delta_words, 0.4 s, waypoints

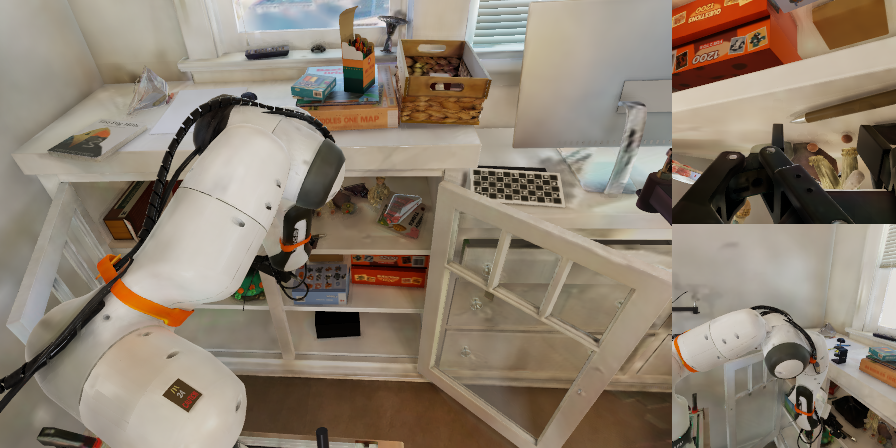R -141 813 907, 43 62 66, -84 0 55, 57. Camera 853, -4 64 76, 100 7 0

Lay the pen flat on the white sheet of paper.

R right 2 down 12 away 34 tipaway 0 open 1
